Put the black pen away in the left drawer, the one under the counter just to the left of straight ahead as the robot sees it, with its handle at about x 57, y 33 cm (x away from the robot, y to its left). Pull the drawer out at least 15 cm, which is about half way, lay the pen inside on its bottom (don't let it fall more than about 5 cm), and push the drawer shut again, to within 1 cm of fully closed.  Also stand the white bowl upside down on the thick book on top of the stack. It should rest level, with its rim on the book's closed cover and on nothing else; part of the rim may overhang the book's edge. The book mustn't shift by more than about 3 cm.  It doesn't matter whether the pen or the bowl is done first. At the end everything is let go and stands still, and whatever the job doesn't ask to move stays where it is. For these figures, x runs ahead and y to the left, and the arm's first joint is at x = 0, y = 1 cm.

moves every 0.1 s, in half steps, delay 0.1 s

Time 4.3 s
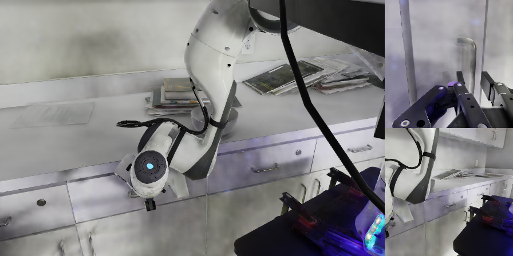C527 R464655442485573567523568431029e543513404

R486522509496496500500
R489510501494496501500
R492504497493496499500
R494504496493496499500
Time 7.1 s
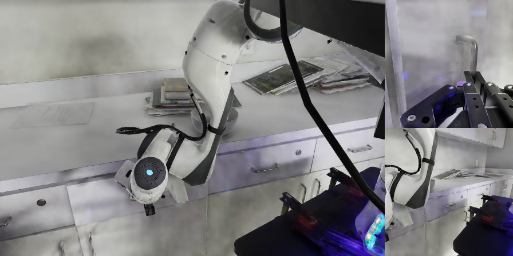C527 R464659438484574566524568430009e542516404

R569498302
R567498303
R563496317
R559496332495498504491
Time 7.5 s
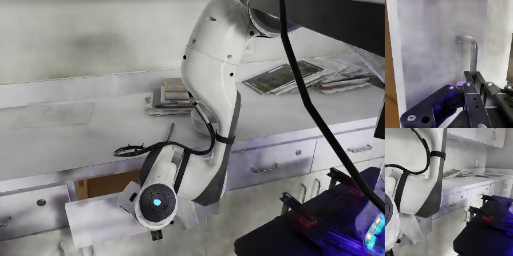C527 R472659415485573566524568431009e541511395

R545496367495498504491
R536496399
R521496439
R512496465
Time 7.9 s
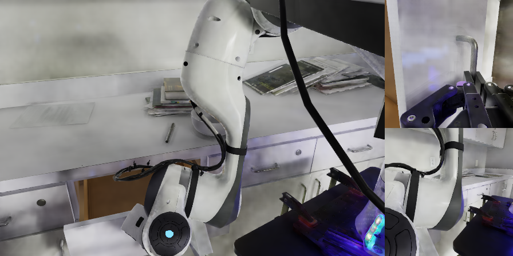C527 R479659397485574566525567430009e540509388

R507496483
R506496488
R506496488
R506496488
R506496488
R506496488
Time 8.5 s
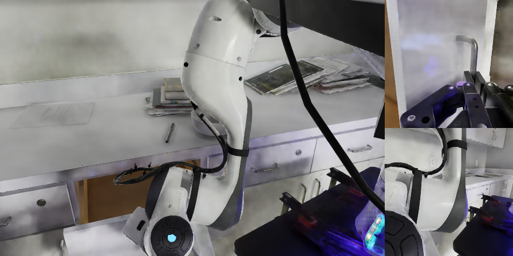C527 R479659395485574565525567430009e540509387

R505496487499500503524
R505494487499500503524
R508478474499500503523
R514460473501500502514
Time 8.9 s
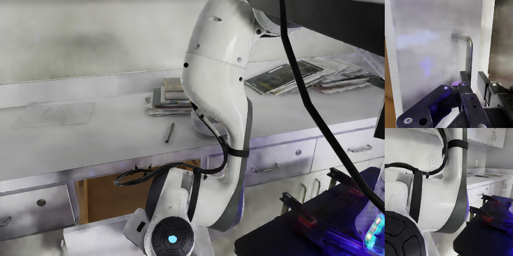C527 R479660393484575564524566429024e540508386

R515418481498514505505
R519382493495528509500
R519340515492548515500
R520310537488564521500
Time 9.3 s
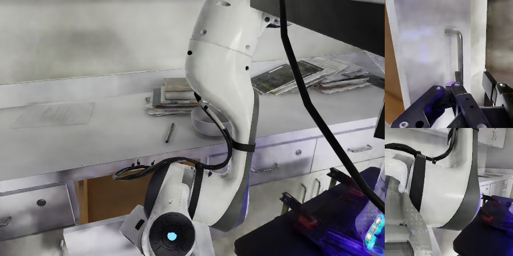C527 R479651386486577562516564425033e543502384

R523304571485576525500
R525310594484582527500
R527346634483584528500
R526382656478584528500
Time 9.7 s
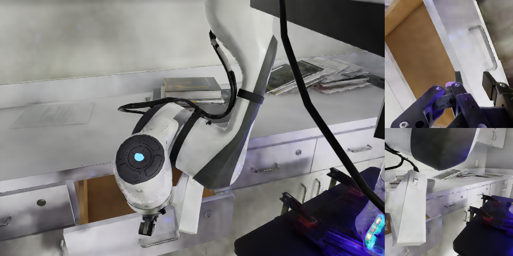C527 R479624392497582558478556420033e557485386

R523426677477580526500
R519458691479576526500
R514480695478574524500
R506488692478572524500
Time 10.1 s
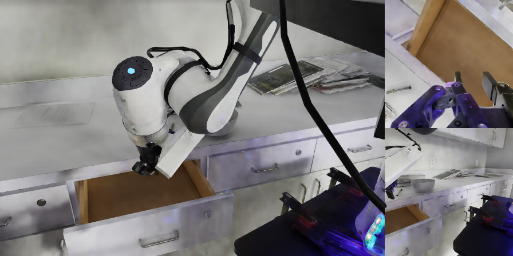C527 R481611417506588548440541431033e568478391

R496488690478572524500
R490490691478570524500
R486494691478570524500
R484500692477570522500
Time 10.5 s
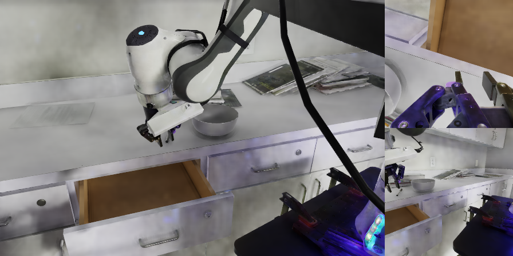C527 R482608445508593535414524455033e572479400

R482504693477568522500
R481506696477568522500
R482508680478560519500
R485510663479554517500
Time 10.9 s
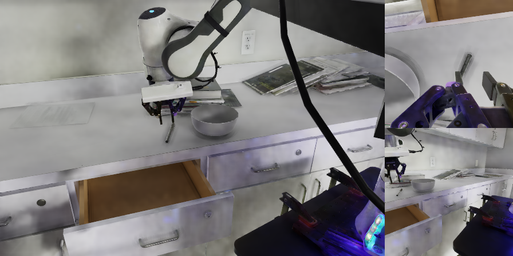C527 R480605472504597524401508487033e571484410

R490514622483542510500
R493514592485532505500
R496514555487518502500
R500512533490512498500
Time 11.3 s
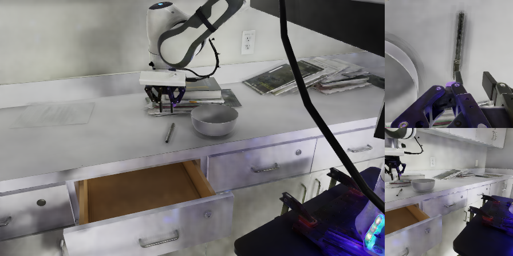C527 R478605489499598517400498507033e570491419

R505512520493506495500
R510512515493504495500
R511510513493504495500
R512510512493504495500
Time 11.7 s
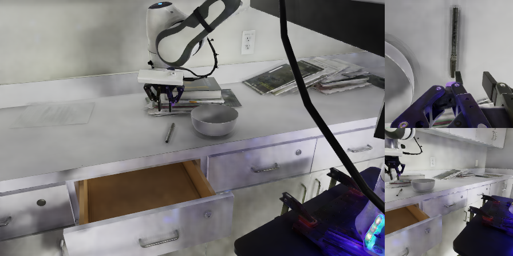C527 R477605491499599516401497510033e569493420

R511510513495502494500
R507508510
R503506507
R502502504
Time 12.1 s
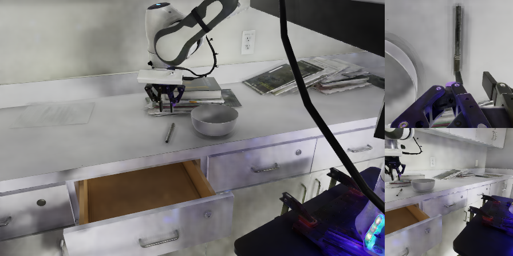C527 R478606492502599514401500512033e569494421

hold
hold
R502496499
R504498498
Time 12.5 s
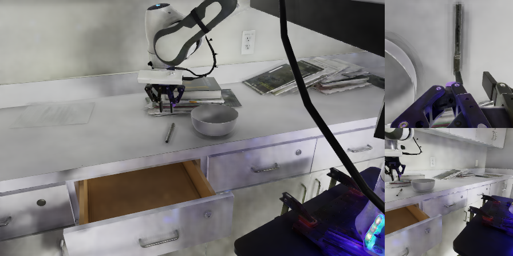C527 R478606493502599514401500512033e568495422

R504498498
R504498498
R503498496
R503498496
R503498496
R503498496
R503498496
R503498496
R503498496
R503498496
R503498496
R506514484
R508530472
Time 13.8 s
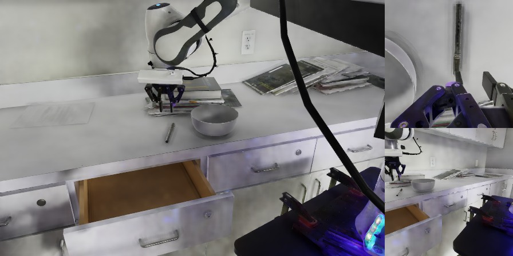C527 R478606493502599514401501511033e568495422

R512556452
R511576439
R508578447
R507570463506502504500
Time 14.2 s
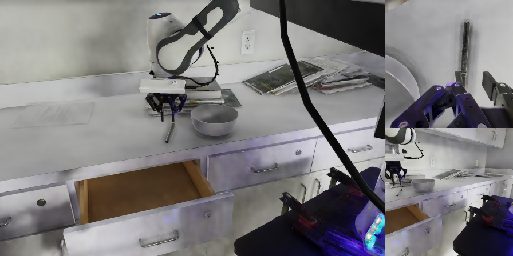C527 R480614485503599511400502509033e568495421

R503554488508502503500
R500544504508502503500
R494534512508502503500
R492530515508504503500
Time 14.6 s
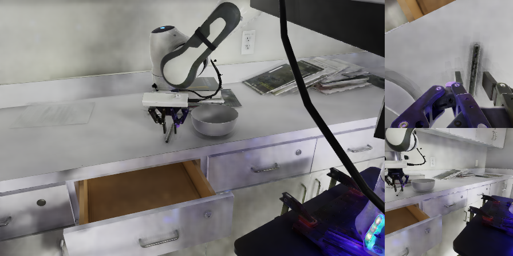C527 R482621480502599510400501509033e567495421

R489524514508504503500
R488520512508504503500
R486516513508502503500
R488514512507502501500
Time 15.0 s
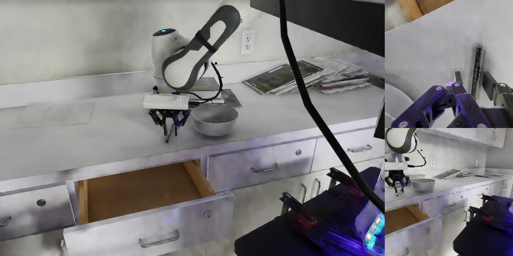C527 R482623481502599510400501509033e567495421

R488514512507502501500
R488514512507502501500
R488514512505502502500
R489510510
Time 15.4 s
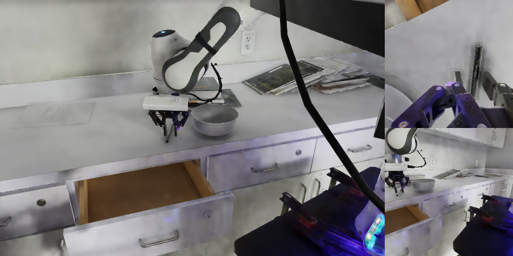C527 R482624481502599512400501509033e567496421

R493506508
R493500508
R495498507
R497496504
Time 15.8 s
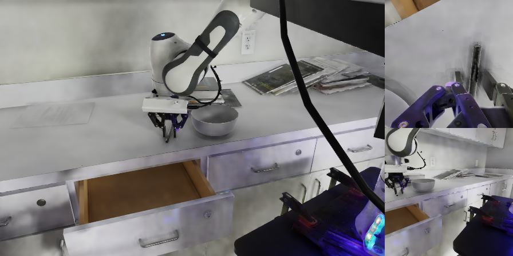C527 R481625482501599513401500510033e566497421

hold
hold
hold
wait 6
R501500497500500500467
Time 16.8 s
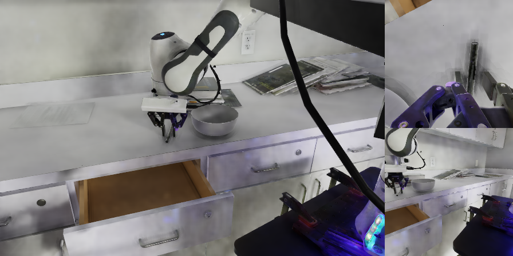C527 R481625483501599514401500510033e566497422

R501500497500500500467
R501500497500500500470
R502500499500500500480
R502500499500500500490
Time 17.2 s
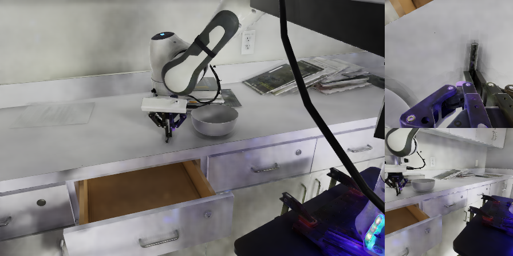C527 R481625482501599513401500510010e566497421

R502500499500500500491
R502500499500500500491
R502500499500500500491
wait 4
R502478499
R502456499
R501432488500502500491
R500414473500504500491
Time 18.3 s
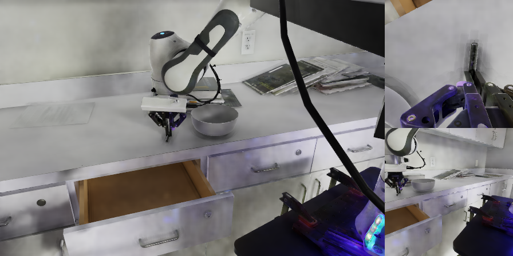C527 R481623483501599514401500510009e566496421

R498424428498514501491
R497444384498522501491
R500468343497530499491
R502484319497534499491
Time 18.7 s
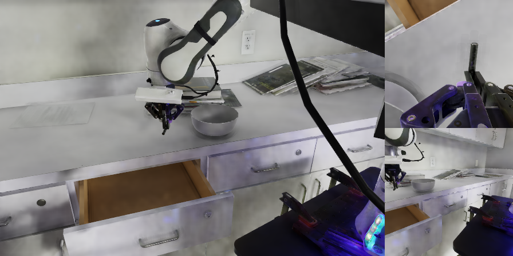C527 R478615475502599515401500516009e567491415

R504490314497536499491
R509490320498536501491
R512506350498532501491
R514522378498528501491
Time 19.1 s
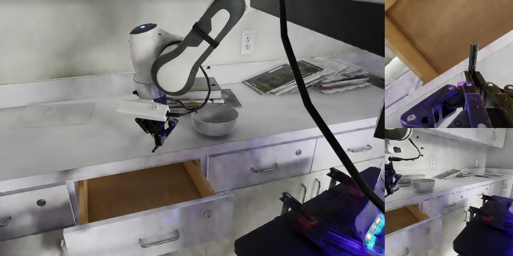C527 R476615447505599513405501532009e566485405

R515560424499522503491
R510594457499516503491
R504626485500510504491
R496648500500506504491
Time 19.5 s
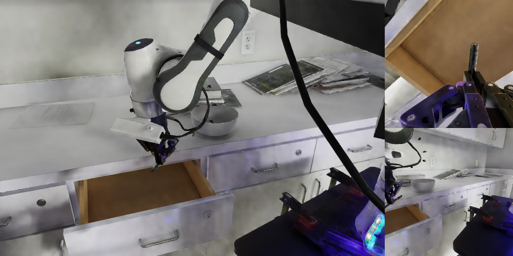C527 R478623434508599513409502541009e563486401

R490656503
R482654504
R474630506
R469608506501500506491
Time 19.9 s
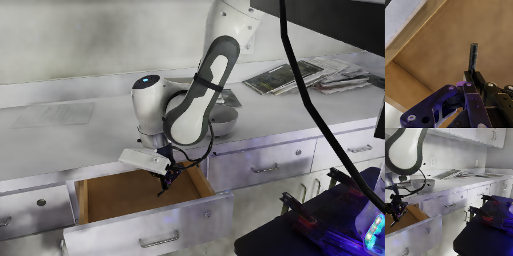C527 R482645433509599512410503543009e554496404

R469578508503500505491
R469558508503500505491
R470542508503500505491
R472536507503500507491
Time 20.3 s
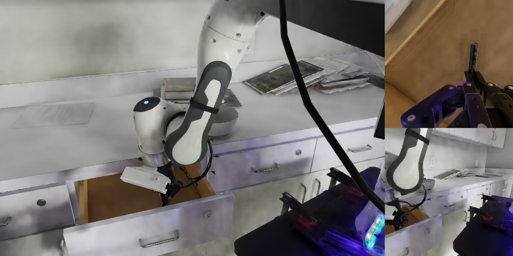C527 R481658433509599512410503543009e548505406

R475524508502500508491
R478516506501500506491
R478510506
R478504506
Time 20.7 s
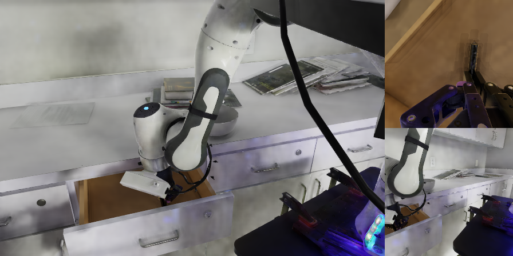C527 R480661433508599512410502542009e547508406

R480504505
R482504504
R486506502
R489506501
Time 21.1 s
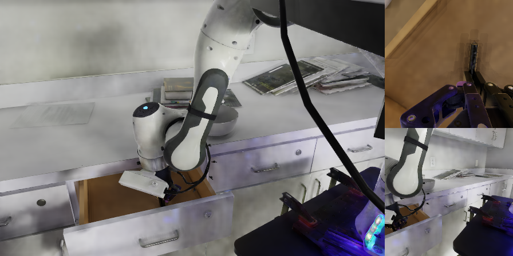C527 R479661434507599512409501542009e546508406

R494504501
hold
hold
hold
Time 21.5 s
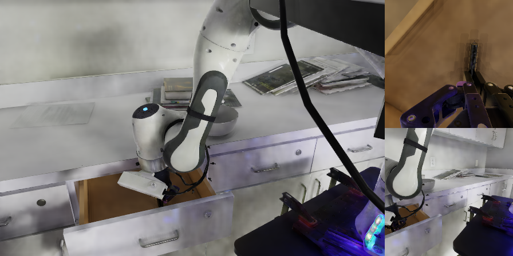C527 R477662434506599512409500542009e546509406

hold
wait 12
R502496499500500500516
R502494499500500500516
R502474499500500500515
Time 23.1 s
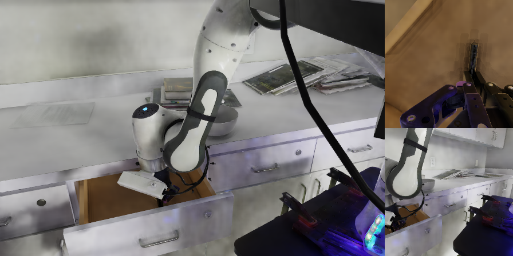C527 R477662434506599512409500543014e546509406

R502454499500500500506
R504406498
R511364495
R523336482500496496500
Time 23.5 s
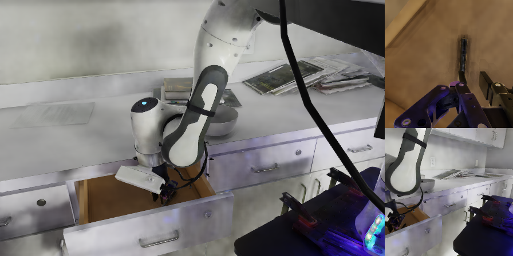C527 R475656435504599513410498543025e548505406

R534324468501492493500
R556352433507478488500
R573386403512466483500
R593434366518452478500
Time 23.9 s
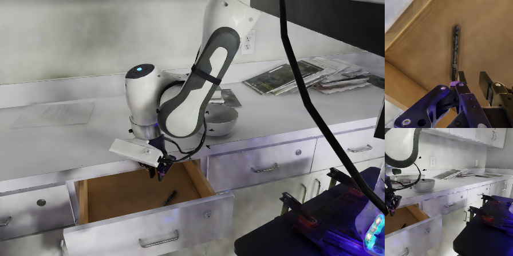C527 R475633432504598517408497539025e557491400

R604466343524442475500
R608484341528440475500
R607490349531442476500
R589508384528450480500
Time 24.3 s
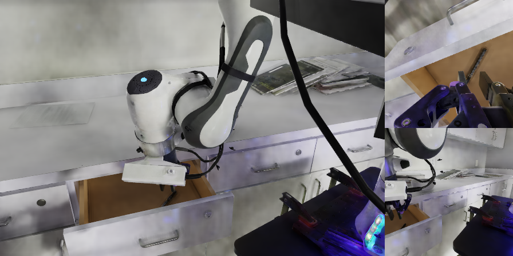C527 R487628409507595531401504510025e562481388

R571524417525456483500
R544562463522462485500
R527598496520468486500
R508608525514476489500
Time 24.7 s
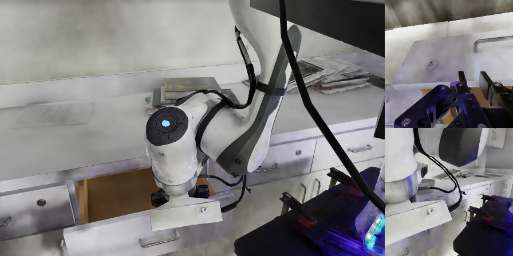C527 R496633395505590544402512487025e561480379

R492608539511482490500
R475580545505488493500
R465550548503494496500
R464528546
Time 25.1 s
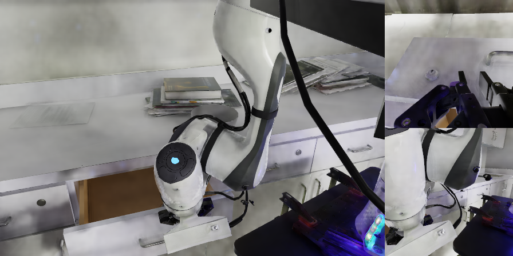C527 R498645401506587550404518479025e553488379

R465514543
R462510565
R455506595
R444506629501494497500
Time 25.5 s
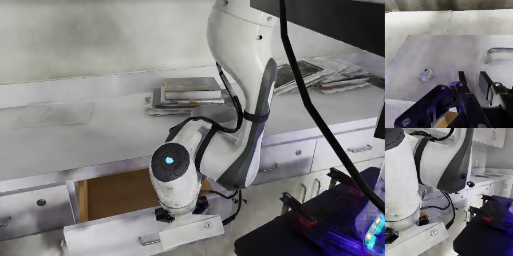C527 R496647405505587550404517480024e551491381

R436506653501494497500
R431506666502494499500
R431506671502494499500
R433506665504494498500
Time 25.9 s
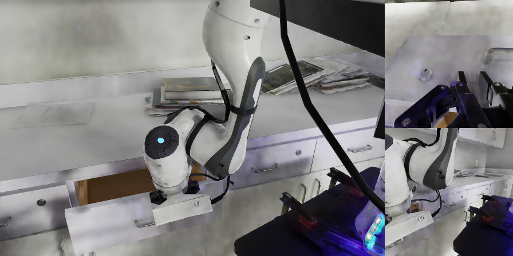C527 R490647423505587549404517480024e550493388

R434508658503494496500
R443510630503494496500
R450512604
R459512575
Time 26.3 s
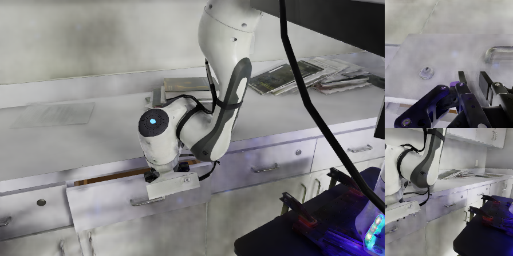C527 R483646444504586550404517479024e548498396

R466514554
R469514542
R474514537
R476512529
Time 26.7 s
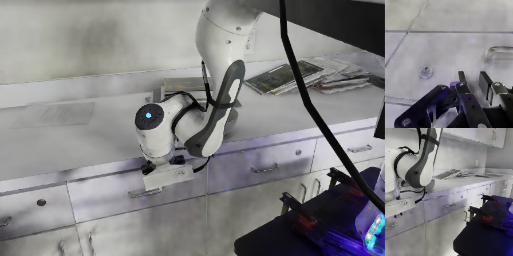C527 R480647452505586551404517479024e548501399

R478510528
R481508529
R481506529
R481506529
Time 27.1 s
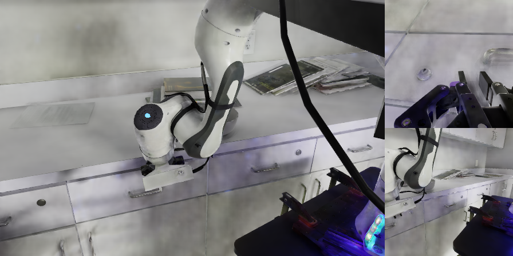C527 R479647452505586550404518479024e547501399

R481506529
R481506529
R481506529
R487500511
R495496489
R502476472
R511458455502498499500
R519414457506500499500
R530378466510504497500
R538340482514506498500
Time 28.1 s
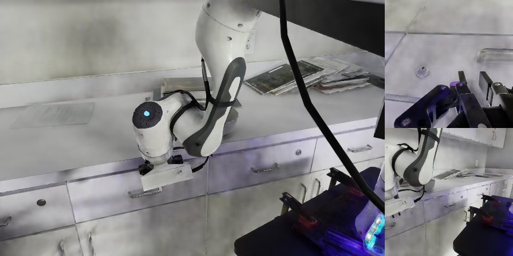C527 R478642448503586551404517478024e549497397

R546320489516506497500
R554318507521510499500
R563324521528510498500
R570348557538514500500
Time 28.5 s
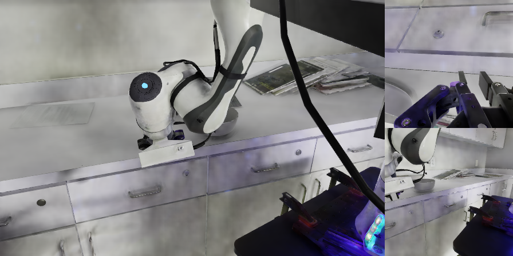C527 R480618450504580560403518483024e559484391

R571372588547516502500
R569406616555518503500
R563434632559518503500
R550456622555516503500
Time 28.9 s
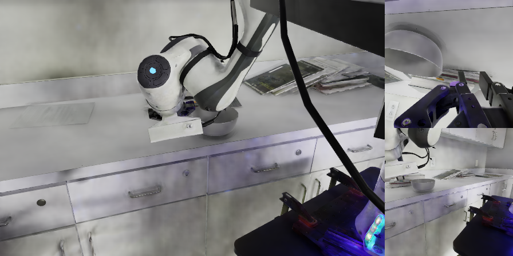C527 R489597465508562578402518495024e568477387

R539470608550514503500
R522482578538512501500
R507488556529508500500
R495494531517504498500
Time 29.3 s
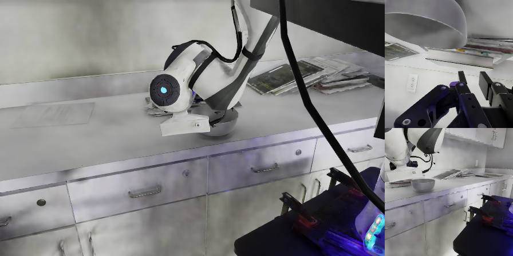C527 R497592481513543589401516507024e566479389

R490498516510502497500
R488498508507502497500
R488498503505500497500
R490500503
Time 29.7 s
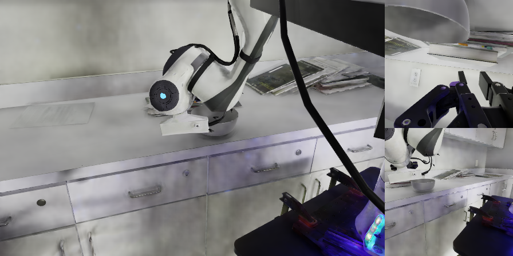C527 R497591484514539591401515509024e564480389

R492502502
R495502503
R495502503
hold
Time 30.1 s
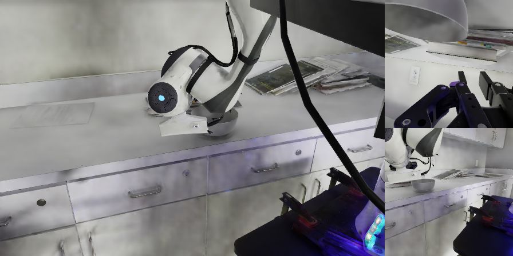C527 R496591484514537592402515508024e563481388

hold
hold
hold
hold
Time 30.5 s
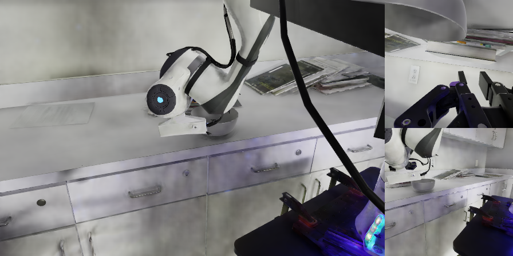C527 R496591485514537592402515509024e562482389

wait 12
R507514514
R512526530
R520550559
R525574584
R516582583
R504580573
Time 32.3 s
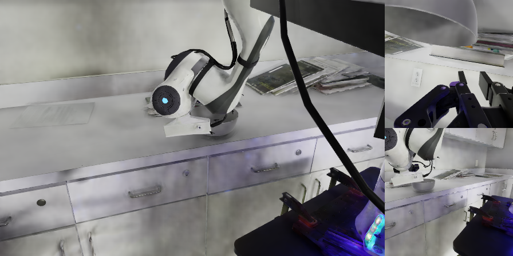C527 R501595491516537591402517510024e560484391

R489570552
R480560536502496504500
R476548525502496504500
R477540518502494504500
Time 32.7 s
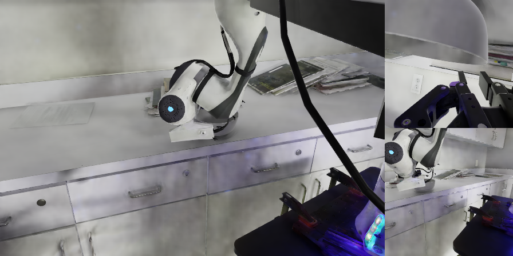C527 R503604498517537591402518511024e556489395

R481530516503494505500
R484522512501496506500
R486518511500496504500
R487516511500496504500
